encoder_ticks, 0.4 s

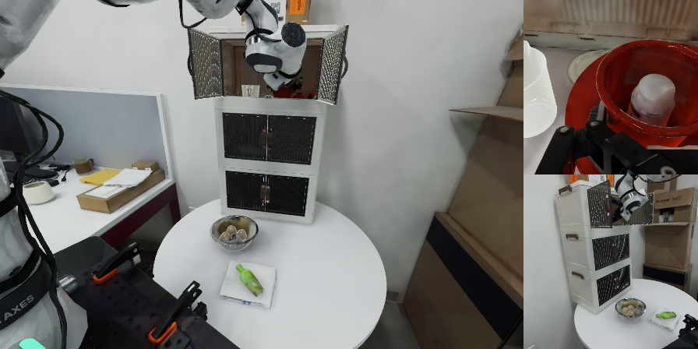R joints 2 39 -1 -74 77 154 92, 900 44 603, 77 45 -45, 50 -87 -1, 80. Camera 15 -368 625, 80 46 -39, 50 -86 2
2067,2492,2031,1206,2922,3799,3090,80

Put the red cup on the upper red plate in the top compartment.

2078,2534,2006,1256,2876,3786,3141,39
